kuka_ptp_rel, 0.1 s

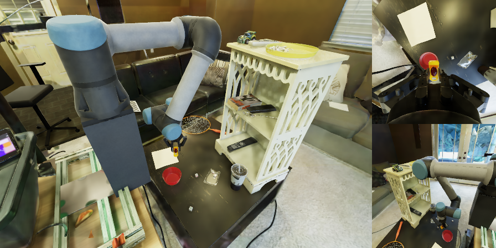R joints -178 2 122 -209 -96 -59, 281 122 232, -8 -11 -99, 88 -47 -2, 25. Camera -8 -514 907, 40 71 -58, 86 -51 -3

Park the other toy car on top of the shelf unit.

PTP_REL {A1 0.34, A2 -5.96, A3 1.69, A4 4.20, A5 -0.14, A6 -0.73}
GRIP(0.0)
